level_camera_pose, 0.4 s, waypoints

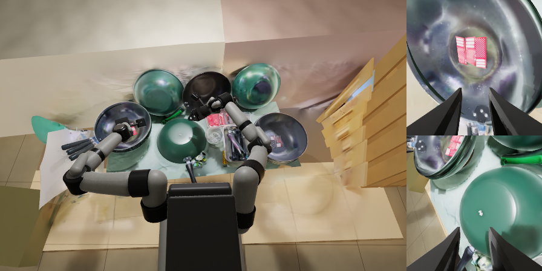R -55 1079 662, -74 68 -3, 49 57 66, 33. L -408 1098 597, -19 90 40, 32 44 -84, 32. Camera 1313, 1 89 46, 100 -1 0
R486770416426568497549557566033 L398774399481590540532544416032

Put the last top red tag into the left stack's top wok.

R486770416426567497549557566032 L398773397480591538533542416032
